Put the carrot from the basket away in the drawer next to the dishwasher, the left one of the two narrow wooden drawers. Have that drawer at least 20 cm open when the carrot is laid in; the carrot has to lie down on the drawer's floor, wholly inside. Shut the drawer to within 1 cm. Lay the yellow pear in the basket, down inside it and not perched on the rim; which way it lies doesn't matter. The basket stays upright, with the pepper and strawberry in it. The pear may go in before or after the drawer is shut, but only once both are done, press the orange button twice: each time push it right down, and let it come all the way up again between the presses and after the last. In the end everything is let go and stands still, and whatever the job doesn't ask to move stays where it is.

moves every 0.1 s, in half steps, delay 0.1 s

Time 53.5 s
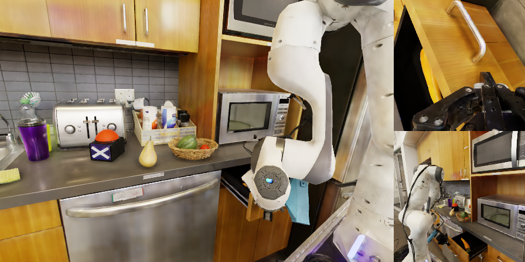C516 R569609404528564571482576438000e579452376

R418520646531488532500
R416520653532488534500
R414520653532488534500
R419520642529490531500
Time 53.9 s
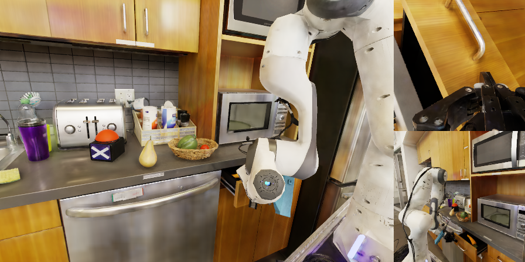C516 R560609425515555582474582449000e576457382

R425522630527490529500
R435524608521492524500
R443526590517492521500
R453526569512492518500
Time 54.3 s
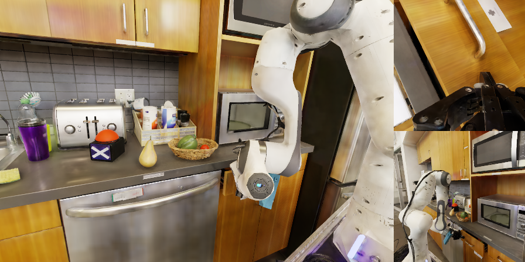C516 R552609443506546589467585459000e574462388

R461526555510492516500
R466526542507494513500
R470526533504494511500
R475526526502494512500
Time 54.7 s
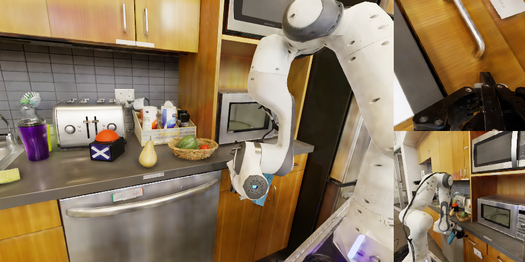C516 R548609450503541591465586462000e572465391

R475526519502494510500
R481524514500496508500
R484524510500496508500
R485524507499496506500
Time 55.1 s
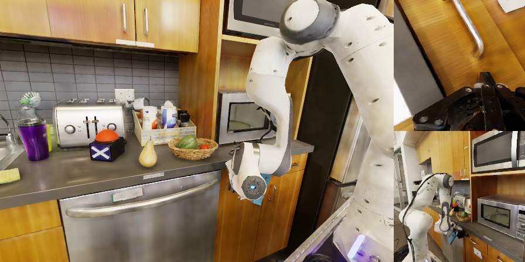C516 R547609451502540592464586463000e572466392

R485524505499496506500
R485524505499496506500
R485524505499496506500
R489522504499496506500
R493518504
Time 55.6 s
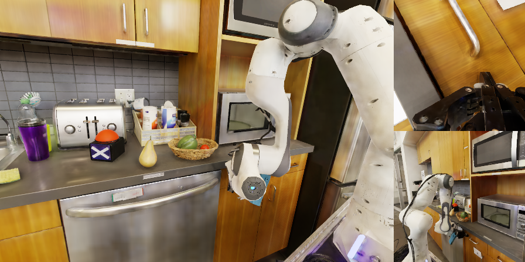C516 R546611452500540592462585463000e571467393

R494510501
R496502501
R496496501
R496494501
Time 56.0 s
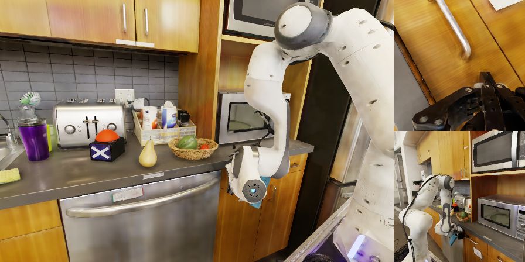C516 R546613452500541591462584462000e570469394

R496494501
R496494501
R496494501
R500492492
R504492481
R505490448497498496500
R509488414496496493500
R495480368490494484540
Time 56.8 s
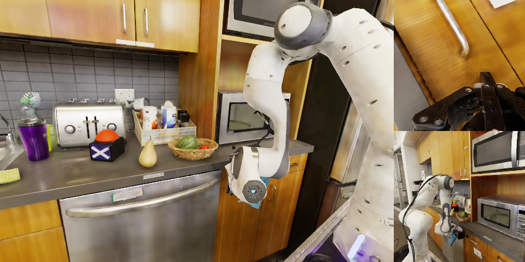C516 R545613449498541591462584461000e569468392

R484468338486490474540
R461450334483486467540
R449436347482484463540
R429422374477484460540
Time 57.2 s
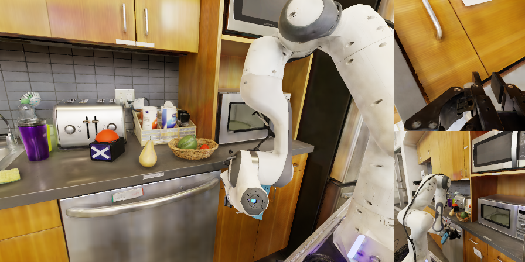C516 R536612427498548588474585454029e567465384

R412416394473482459540
R392408425471482457540
R380406444469482458540
R372406464467482458533
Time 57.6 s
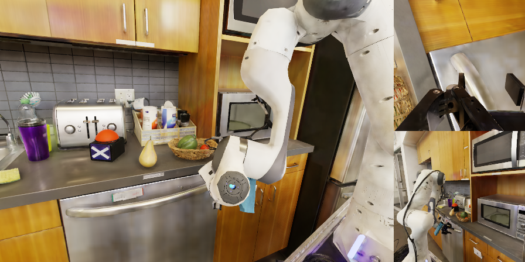C516 R519601414502558582494582443063e570458375

R368408473467482458524
R366412483465480460515
R365416488463480461507
R365420490461476461500
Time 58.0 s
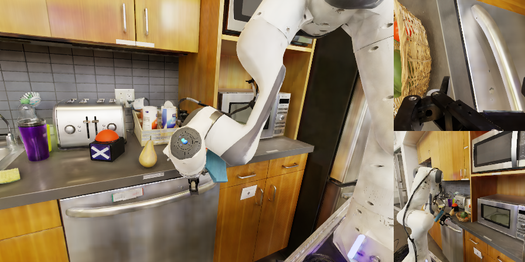C516 R497586412507567574514573433087e573455372

R363422492459474462500
R363426492457470462500
R363430492455468462500
R370434493454464465500
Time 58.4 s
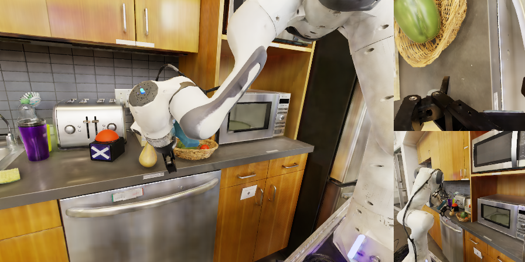C516 R475571414509577563534557425087e570457375

R374436492452460465500
R392446490455464471500
R407456487458466476500
R433472483465474481500
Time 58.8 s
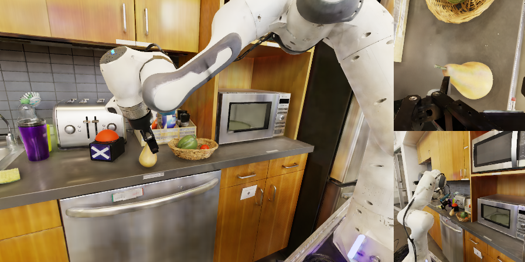C516 R458560416511586550554537424087e564464379

R455484479470480486500
R474492475478486490500
R486496472484490493500
R494494471487494495500
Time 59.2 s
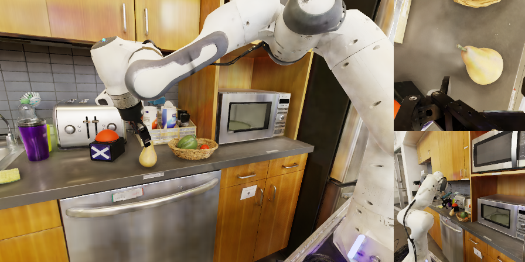C516 R453559417512589544560529425087e561469381

R498492470489494496500
R500492469489494496500
R500490471491494496500
R501492477493496497500
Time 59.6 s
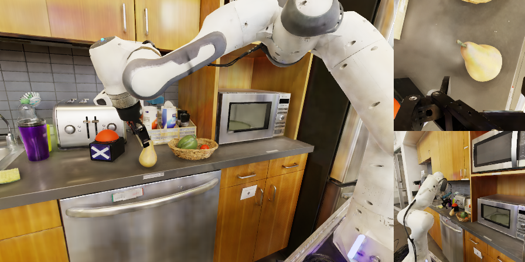C516 R452559415512590542561526425087e560470381

R501494487
R503498495
hold
R504500501
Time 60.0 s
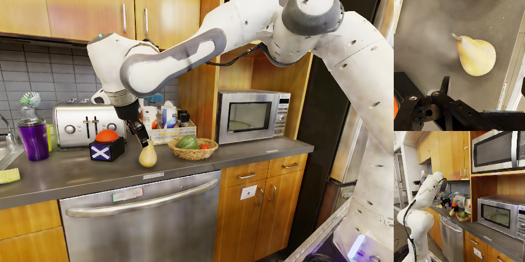C516 R452558413512591540562524426087e560470381

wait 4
R505504503500494500500
R507510505500490500500
R512532516500478500500
R513550524500468502500
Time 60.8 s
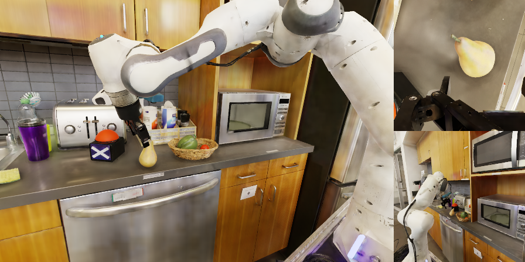C516 R453560414512591539565522427087e561469382

R513566534503470504500
R515574540505476503500
R512570536505484503500
R503568534505490505500
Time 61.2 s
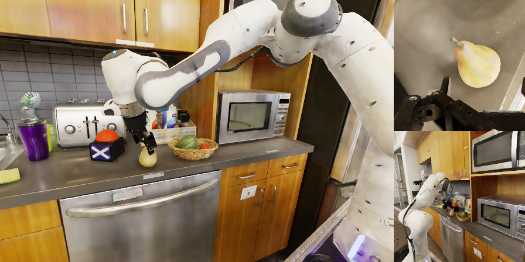C516 R456570419509591540573522435087e562470385

R496560529505492505500
R491554526503494505500
R490544520503496505500
R488536519503496505500
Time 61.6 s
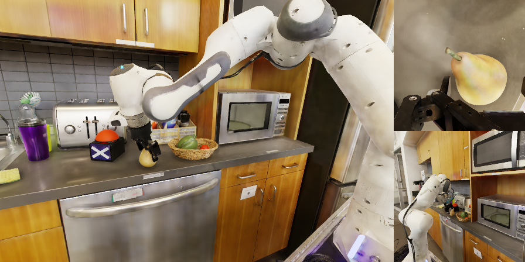C516 R457578422508591540574521436087e562472388

R487528515503498505500
R486524513503498505500
R484518512504498507500
R484512512506498507500
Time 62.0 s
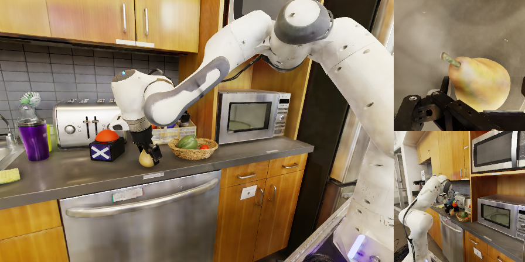C516 R458581423508591540574521436087e562473388

R484510510506498507500
R483508508504498507500
R485508507504498507500
R485510507503498505500
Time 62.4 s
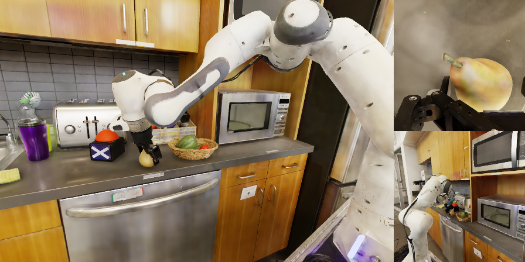C516 R457581424507591540575522437087e562473389

R489510506
R493508504
R494504499
R496500499
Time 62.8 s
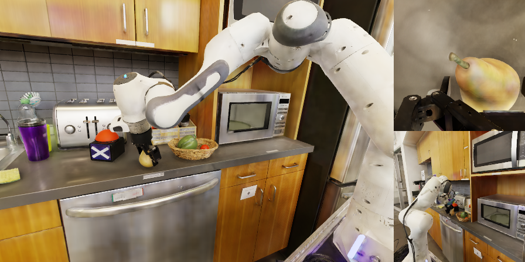C516 R456582425505591541575523438087e561474389

R498496498
R498496498
R500496500
R500496502
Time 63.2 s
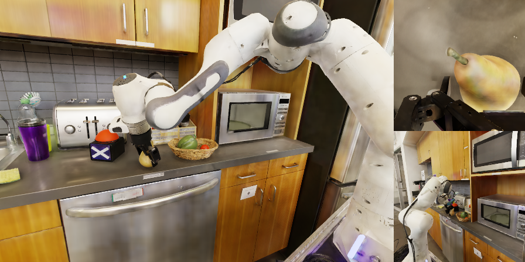C516 R456583424505591541574524438087e561474389

R501496504
R500496502
R500496502
hold
hold
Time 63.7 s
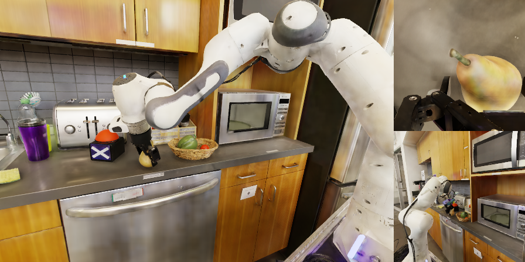C516 R455582424505591541574524438087e561474389

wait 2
R502500500500500500460
R502500500500500500460
R502500500500500500460
R502498500500500500460
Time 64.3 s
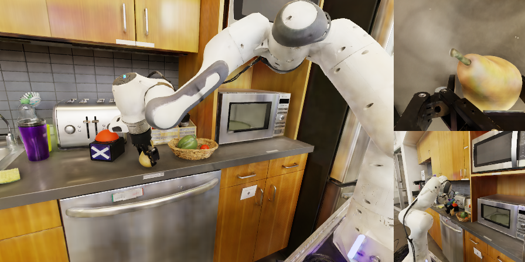C516 R455582424505591541574524437066e561474389

R504492499500500500460
R504488499500500500460
R508472500500498498460
R513458501499496496460
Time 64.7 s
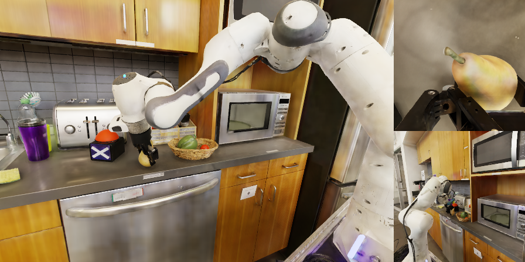C516 R455581425505591542574525438062e561473388

R533436509499486488490
R552420516498478480490
R585412527495462468490
R611412534494452460490
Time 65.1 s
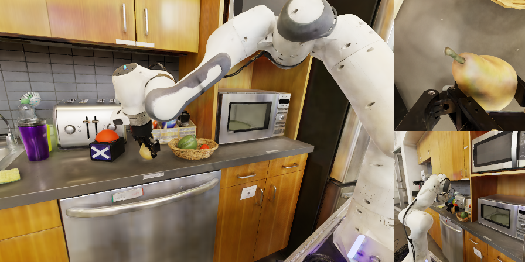C516 R458572428507590544581521445062e565469387

R633424539492442453490
R643436539492438451490
R647448537491434449490
R646456535491434447490
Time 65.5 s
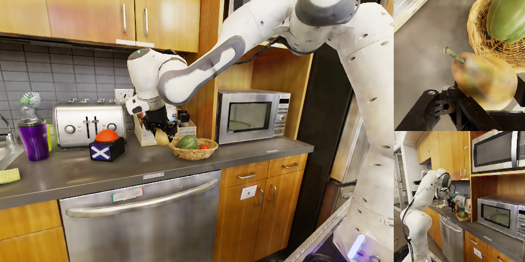C516 R474561437514588545596500471062e575460385

R646460535493434446490
R646460533493434446490
R640466532494436450490
R633470531492438453490
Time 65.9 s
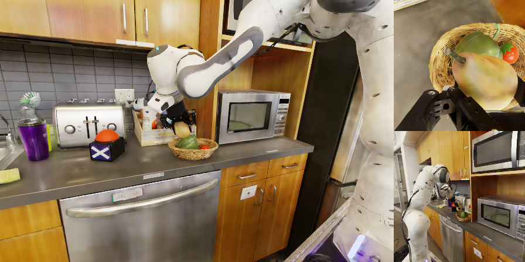C516 R493555445522584549596473503062e584452381

R616484525492446461490
R599498522493454469490
R574506513495464477490
R555508509496472482490
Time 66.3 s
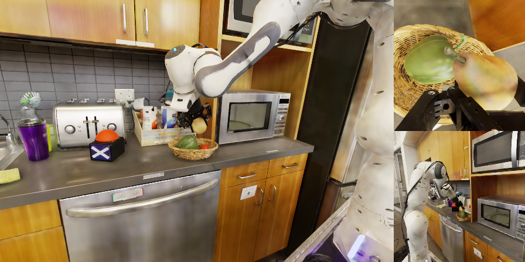C516 R508554450526581552587457524062e591447376

R533506503498480490490
R518502500497486495490
R510500500498490498490
R506500501498492498490
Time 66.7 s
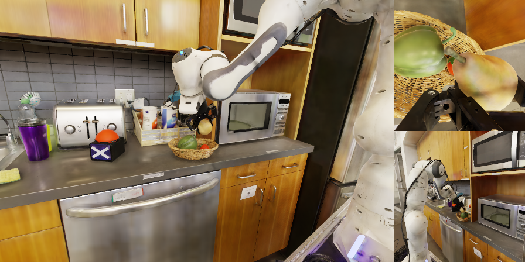C516 R512554451527581553584453529062e593446374

R506502501498492500490
R506502501498492500490
R506502499
R504500497
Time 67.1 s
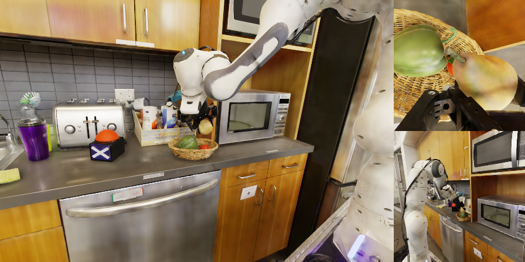C516 R512554451525581553583454531062e593446374

R501498496
R497498496
hold
hold
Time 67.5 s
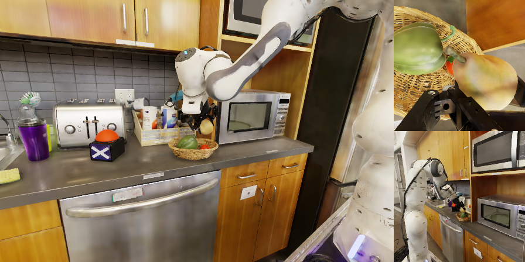C516 R513554450525581553583454532062e594445373

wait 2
R500514500
R500524500
R500552500
R498576500
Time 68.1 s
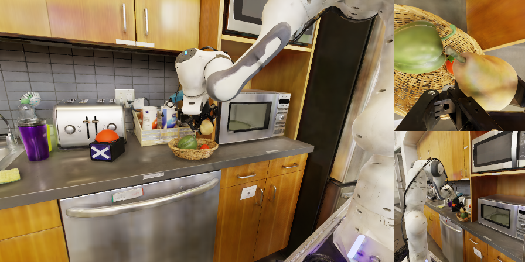C516 R513555450525581553582453533062e594446374

R496588501
R494590501
R492578502
R490566502500506502490
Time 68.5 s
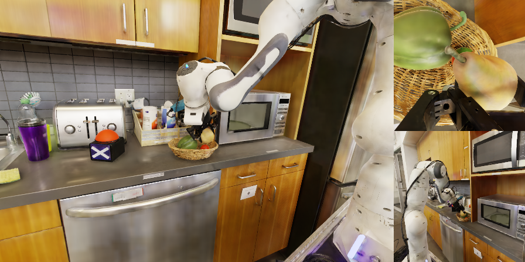C516 R514566450525581553581453534062e592448378

R488552501502506502490
R486542501503504504490
R484534501503504504490
R484528503503504504490
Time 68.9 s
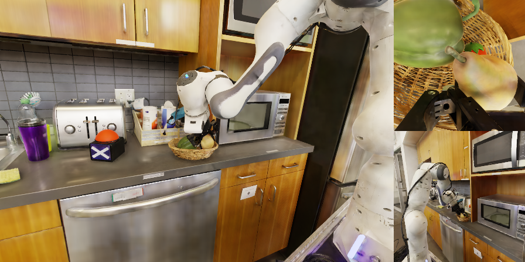C516 R515572450525581553581453534062e590450382

R486522503503504504490
R486518503503506504490
R486514503502506502490
R487512505
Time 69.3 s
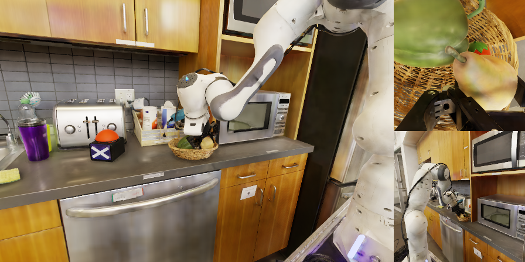C516 R514573450525581553582453534062e590450383

R487512505
R487512505
R489512504
R493508504
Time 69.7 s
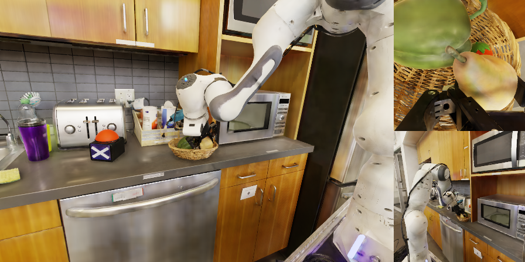C516 R513574450525581553582454533062e589451383

R498504502
R503498504
R502496502
R502494502
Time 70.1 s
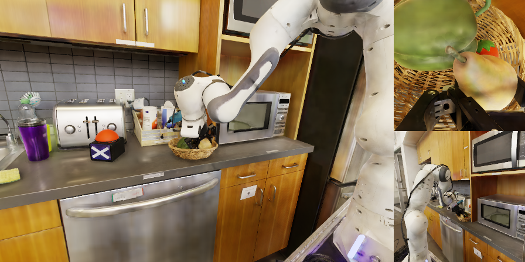C516 R513575450525581553583454532062e588452385

R502496500
R502498498
R504498497
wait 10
R502498500500498500514
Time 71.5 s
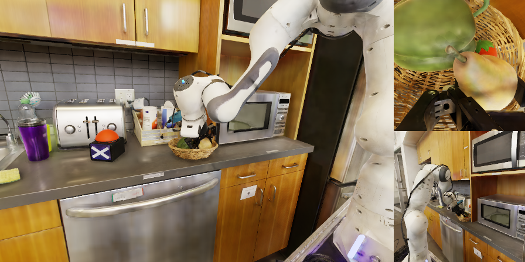C516 R513575450526581553583453531062e588452385

R502498502500498502510
R500498500500498502510
R500498500
R498492498
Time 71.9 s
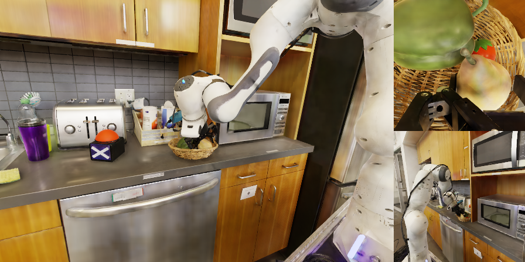C516 R513575450526581553582453531072e588452384

R495486497
R492468491
R491452486
R492430481
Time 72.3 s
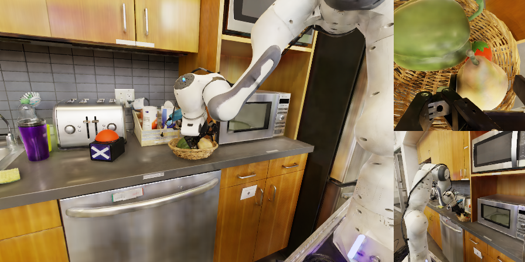C516 R512571450525580555583453531072e589450381

R495412478
R503420483
R508434488
R509464492495502495500
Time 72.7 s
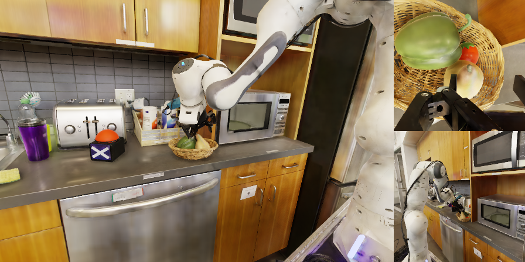C516 R510559448523580555583454531072e592447375

R511488494495502495500
R509504494493500495500
R507508494493500495500
R505508497493500497500
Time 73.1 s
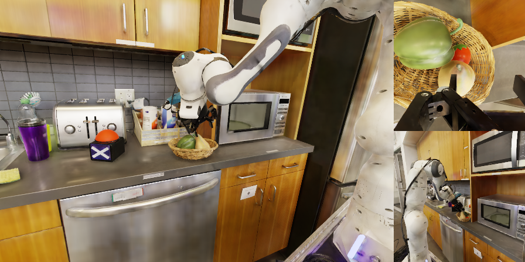C516 R511556447524580556583453531072e593446373

R504506497493500497500
R502504498493500497500
hold
hold
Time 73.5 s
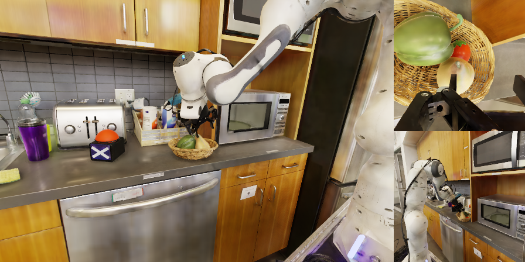C516 R512557447525581554582453532072e593446373

R494500501
R495500503
R495500503
R495500503
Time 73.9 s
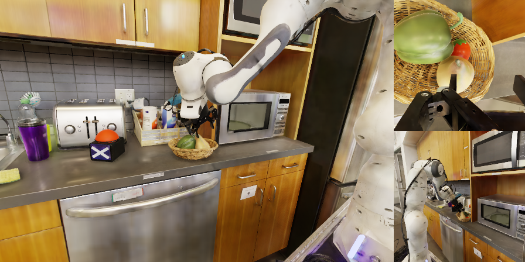C516 R512557447525581553582453532072e593446373

R496502501
R496504501
R498504500
R498504500
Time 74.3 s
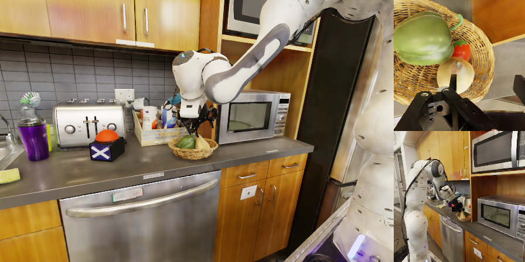C516 R511557447525581553582453532072e593446373

hold
hold
hold
hold
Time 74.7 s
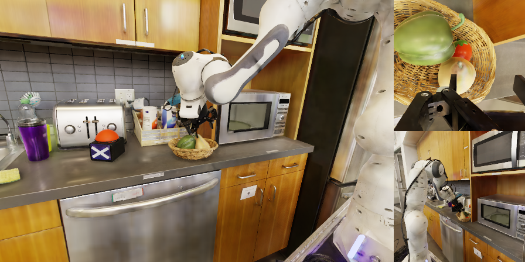C516 R511557447525581553582453532072e592446374

hold
R493490497
R486480493500500502500
R452468488502496508460
R423460484501490512460
R379458478500484520460
R344464478499480527460
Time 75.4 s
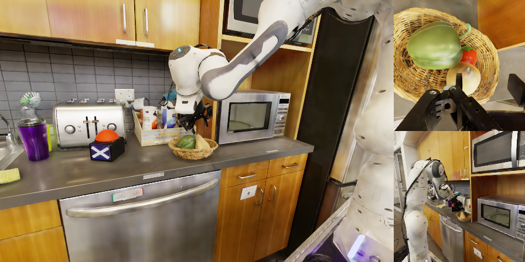C516 R502551445519581555583457534051e591447374

R318478479498478531460
R303488484497476533460
R296498490499474535468
R290504493500474537477
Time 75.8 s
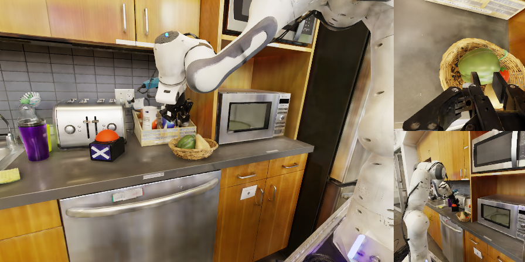C516 R477546441501583555584469545014e585451378

R288508493500476539486
R286508494500478541495
R285506496500478541500
R283506497502476540500
